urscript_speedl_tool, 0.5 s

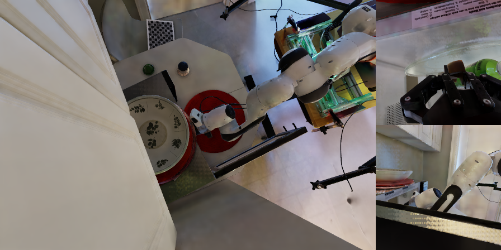R -73 1145 111, -78 56 -28, 27 -10 -96, 24. Camera 1249, 0 99 15, 100 0 0

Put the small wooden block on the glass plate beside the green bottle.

speedl(in_tool([0.000, 0.000, 0.001, 0.00, 0.00, -0.01]), a=5)
rq_move(221)
